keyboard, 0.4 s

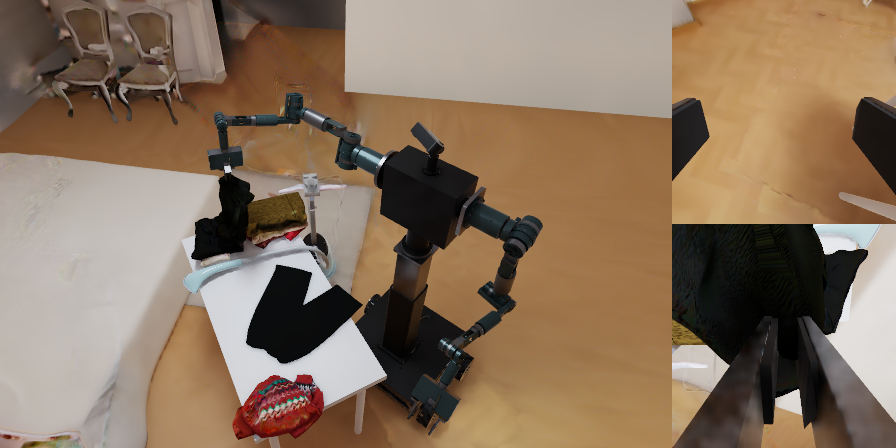R -515 1367 1685, -8 100 -1, -94 -8 -34, 9. L 304 1660 650, -48 66 -58, -77 0 64, 80. Base. Head -29 49. Camera 1845, 0 71 71, 100 0 0

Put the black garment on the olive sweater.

R> d56 f103 w125 i2 e4 j1 x9 B 0 0 0.1
